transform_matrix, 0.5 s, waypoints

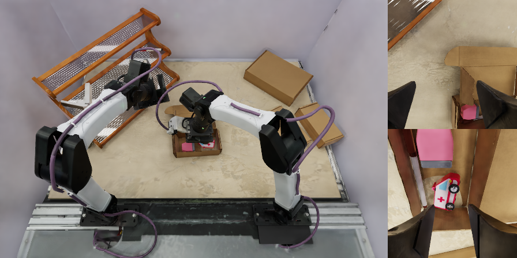R 289 -32 65, 1 18 -98, 99 10 3, 49. L 402 154 152, 62 -15 -77, 12 -95 28, 86. Camera -114 13 861, 48 -1 -88, 0 -100 1
right matrix: -0.104 0.994 0.014 0.289 0.978 0.100 0.184 -0.032 0.182 0.033 -0.983 0.065; gripper: 0.049
left matrix: 0.777 0.115 0.619 0.402 0.261 -0.954 -0.150 0.154 0.574 0.278 -0.771 0.152; gripper: 0.086

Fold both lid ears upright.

right matrix: 0.032 0.999 0.002 0.286 0.964 -0.031 0.264 -0.047 0.264 -0.007 -0.964 0.091
left matrix: 0.778 0.112 0.619 0.402 0.258 -0.954 -0.151 0.155 0.573 0.277 -0.771 0.153; gripper: 0.087
